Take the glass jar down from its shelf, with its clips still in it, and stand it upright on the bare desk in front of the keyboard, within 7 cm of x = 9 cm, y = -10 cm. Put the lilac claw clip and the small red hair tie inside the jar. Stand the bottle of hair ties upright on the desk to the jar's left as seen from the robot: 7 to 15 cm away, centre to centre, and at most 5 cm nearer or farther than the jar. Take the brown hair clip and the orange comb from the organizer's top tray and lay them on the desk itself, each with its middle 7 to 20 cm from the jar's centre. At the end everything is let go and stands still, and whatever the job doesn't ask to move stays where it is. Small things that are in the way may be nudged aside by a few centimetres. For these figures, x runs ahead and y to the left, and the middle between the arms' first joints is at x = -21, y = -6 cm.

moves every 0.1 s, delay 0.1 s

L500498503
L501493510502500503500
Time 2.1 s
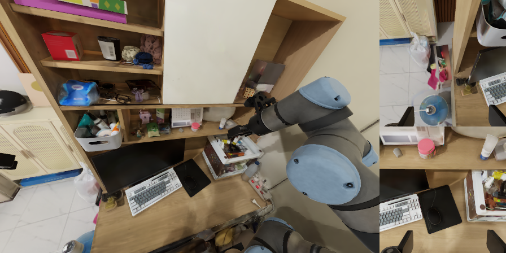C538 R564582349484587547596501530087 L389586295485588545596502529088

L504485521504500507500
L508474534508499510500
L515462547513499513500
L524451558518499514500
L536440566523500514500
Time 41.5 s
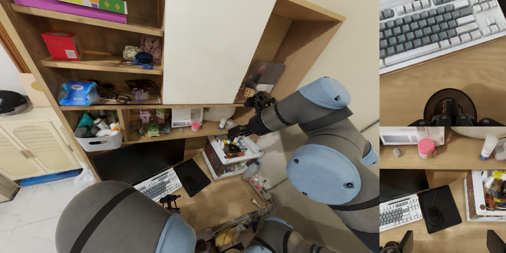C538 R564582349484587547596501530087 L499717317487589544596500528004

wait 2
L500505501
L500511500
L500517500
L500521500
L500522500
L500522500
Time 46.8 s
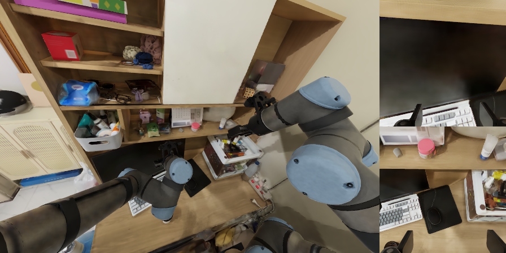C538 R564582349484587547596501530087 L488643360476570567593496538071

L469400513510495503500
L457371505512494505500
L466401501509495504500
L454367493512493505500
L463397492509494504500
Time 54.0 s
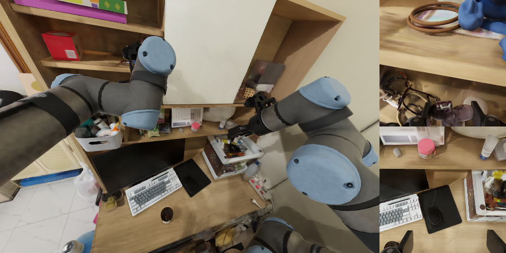C538 R564582349484587547596501530087 L452558378458558570586500551052

L502495497
L501497498
L501497499
L501498499
hold
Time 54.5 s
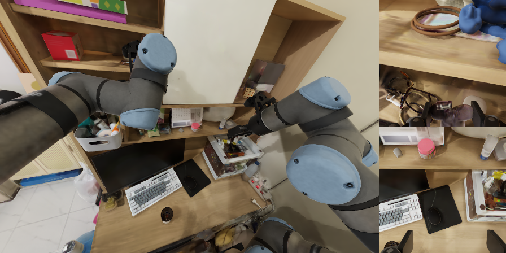C538 R564582349484587547596501530087 L453556377458557570586500551052

hold
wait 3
L518502481501500502490
L548506441505500505490
L561509420507500507490
L553508429506500506490
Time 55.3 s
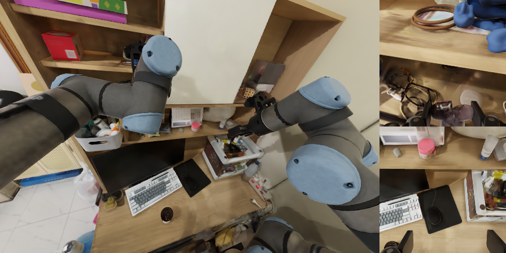C538 R564582349484587547596501530087 L457556372457556571586501552052

L536506448505500504490
L519504470503500502490
L509503485
L504502493
L502502497
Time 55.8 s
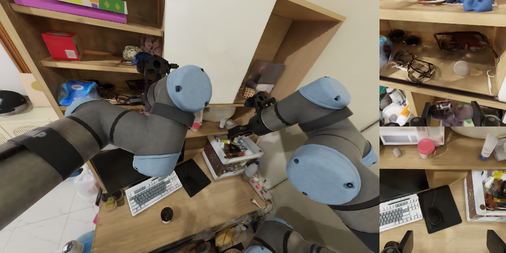C538 R564582349484587547596501530087 L468558357455550574586501552052

hold
hold
hold
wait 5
L504511505
L519543514498499499490
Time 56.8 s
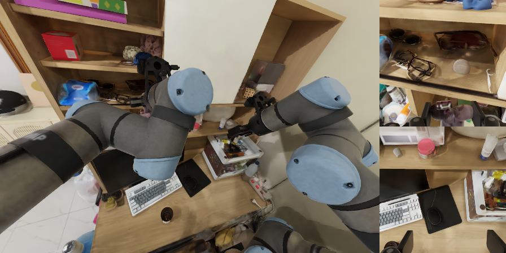C538 R564582349484587547596501530087 L468558357455550574586501552052

L540592523497498497490
L563650525496497496490
L556634519497498496490
L542602511498498497490
L551634500497498497490
